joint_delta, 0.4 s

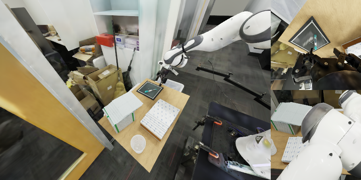R joints -50 56 24 -90 9 140 -89, 636 -270 150, 22 38 -90, -74 67 10, 89. Camera 389 406 753, 44 -56 -70, -81 -58 -5

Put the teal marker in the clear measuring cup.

R449579526543513547391500
